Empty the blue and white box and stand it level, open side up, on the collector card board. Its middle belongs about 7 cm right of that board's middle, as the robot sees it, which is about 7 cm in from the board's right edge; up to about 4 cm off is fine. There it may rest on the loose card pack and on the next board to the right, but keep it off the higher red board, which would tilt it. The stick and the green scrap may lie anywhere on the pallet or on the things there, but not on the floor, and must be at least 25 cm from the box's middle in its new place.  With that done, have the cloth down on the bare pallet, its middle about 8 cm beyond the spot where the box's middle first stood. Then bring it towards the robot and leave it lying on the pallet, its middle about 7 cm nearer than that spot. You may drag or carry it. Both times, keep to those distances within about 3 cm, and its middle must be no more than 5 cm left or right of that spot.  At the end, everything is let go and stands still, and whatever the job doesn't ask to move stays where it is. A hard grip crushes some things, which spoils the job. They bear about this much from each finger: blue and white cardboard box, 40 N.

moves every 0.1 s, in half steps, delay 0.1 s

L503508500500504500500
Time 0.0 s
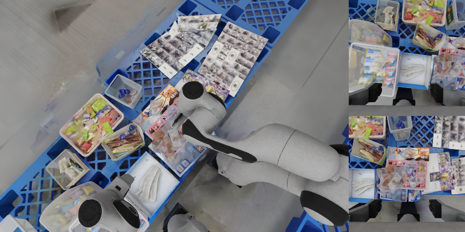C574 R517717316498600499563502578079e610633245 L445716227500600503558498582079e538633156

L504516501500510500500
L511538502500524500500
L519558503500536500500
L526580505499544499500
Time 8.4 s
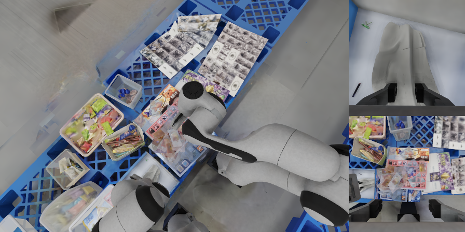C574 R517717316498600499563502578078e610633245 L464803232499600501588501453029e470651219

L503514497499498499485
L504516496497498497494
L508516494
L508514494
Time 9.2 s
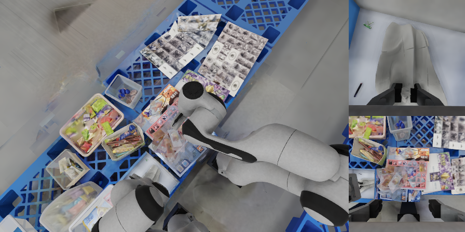C574 R517717316498600499563502578078e610633245 L464803232498600501588502453012e470651219

L508508494497498497489
L508508494497498497489
L508506494
L508506494
L508504494
L508504494
L508504494
L508504494
L508502494
L508502494
L500500500500500500490
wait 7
L501484501
L501470501
L504440504499498499490
L506410505497498497490
L507386507
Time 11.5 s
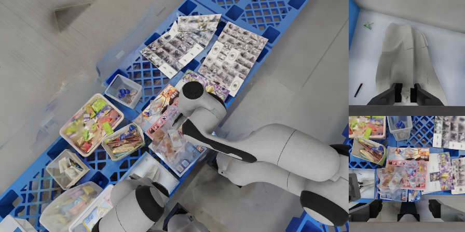C574 R517717316498600499563502578078e610633245 L464802233499600501588501453011e472649218

R496504496500496500500 L510364507499498499490
R488506492500494500500 L517354502499496499490
R484510488500490500500 L525352499
R484510488500490500500 L533380500e611416346
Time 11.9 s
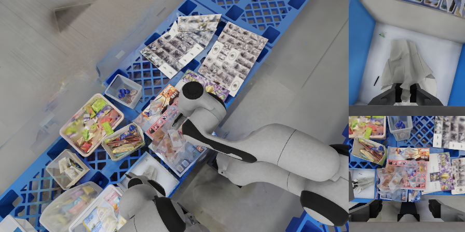C574 R517717316498600499563502578078e610633246 L460790234500600497588499452010e486638210

R472520480500482500495 L541382500504496496490e578432314
R462528473499474499495 L541384497504496493490
R452538464499468499500 L535378494504494493490
R459538471497474497505 L537398498505496494490
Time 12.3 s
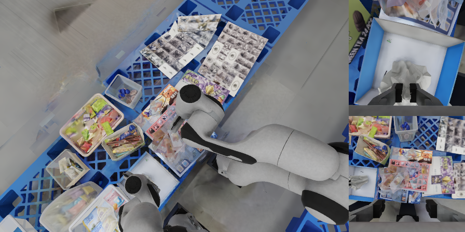C574 R514717313497600500556501583069e610633247 L461776235500600495588497453010e497629193

R455542467497474497496 L535396500507496495490
R450544465497470497500 L534396496508496497490
R444544460496466499500 L531390493506498497490
R455538467496474499506 L529408494507498498490e557514349
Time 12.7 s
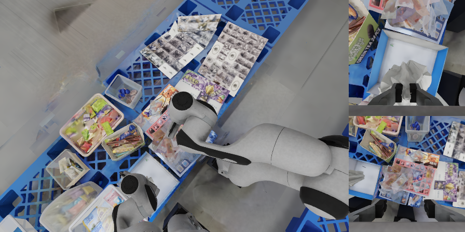C574 R508721309498600501544500590063e607631251 L462763236502600495589496454010e504626175

R452538467496472499500 L522402491506498500490e559524350
R448538466496470499500 L516398488506500500490
R439540460496466499496 L512390487
R449532467496474499500 L512410490507500498490
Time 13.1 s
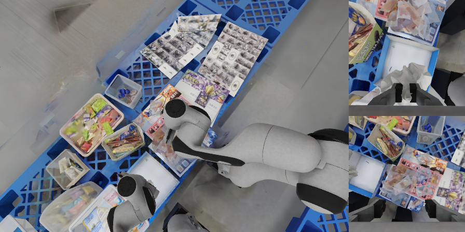C574 R502726304498600501531499595065e603629255 L462751235502600495589496454010e510627160

R446534467496472496494 L497418473508502500490
R442536466496470496500 L485428457507506501490
R435540462496466499500 L472430442506510500490
R445534468496474499500 L482444454507510498490
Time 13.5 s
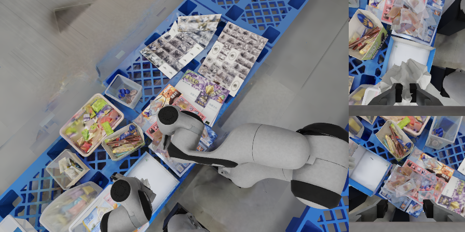C574 R496730299498600501517499599058e597627258 L458741232501600496588497454010e515630149

R445536468494472497500 L477458449507510498490
R443536467496470496500 L473470443507512498490
R437538462494466497500 L466478434506514500490
R446534467496474499500 L476482446507512498490
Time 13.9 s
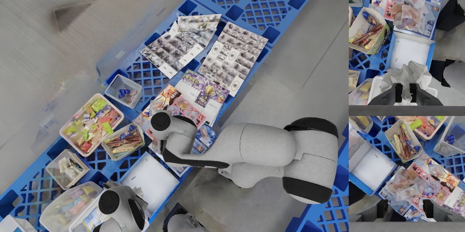C574 R489733294498600501503499600058e590626261 L450737224501600496587498450010e519633144

R445538466496472496493 L475482447507512498490
R443540464496470496493 L472482445507514498490
R437542459497466497500 L463484439507516498490
R446536467497474497505 L477484451507512498490
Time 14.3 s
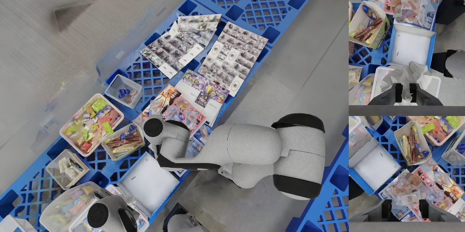C574 R484737290499600501491499600045e584626263 L443736217500600497585498447010e520633143

R443538464497472497500 L474486452507512498490
R440540464497468497500 L470486450506514500490e508520464
R435542462497464497500 L464488448504516498490e503518467
R427548455499460499493 L468488455504514498490
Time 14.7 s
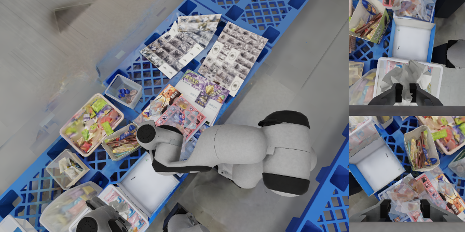C574 R477740285499600500477499597049e576626265 L436736207499600498582499443010e521634141

R420554451500456497493 L477488466506512497490
R430550458500460497500 L491490481504510498490
R427554458501460496500 L503492494503508497490
R423554457500458497500 L511494502503506497490
